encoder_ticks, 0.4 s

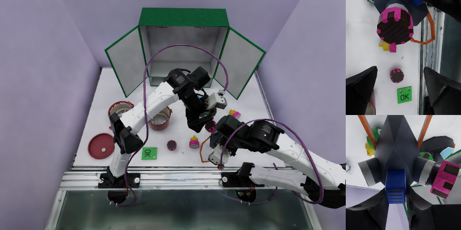R joints 56 57 64 -80 13 -92, 162 -195 202, 34 11 -93, 51 81 28, 24. L joints -53 118 132 -84 31 30, 198 -72 237, -25 -55 -80, -96 4 27, 75. Camera -107 37 850, 49 0 -87, -1 -100 0
2685,2691,2772,1142,2195,1006,24,1447,3391,3546,1097,2405,2385,75

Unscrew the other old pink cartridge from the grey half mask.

2685,2692,2772,1141,2195,1006,0,1458,3440,3622,1140,2452,2210,75
